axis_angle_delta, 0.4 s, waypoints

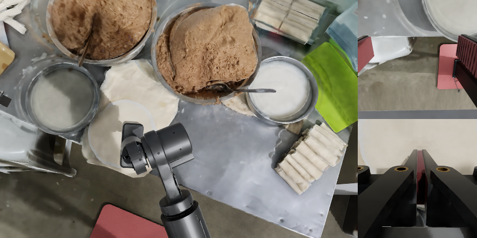R 427 122 50, 19 28 -94, -92 -27 -27, 0. L 379 452 162, 2 -3 -100, -1 -100 3, 86. Camera 332 -68 947, 21 8 -98, 37 -93 0

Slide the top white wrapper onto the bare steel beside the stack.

right position: 0.2 1.1 -1.4; rotation: -0.75 -0.66 0.09 0.7
left position: 0.0 0.0 0.0
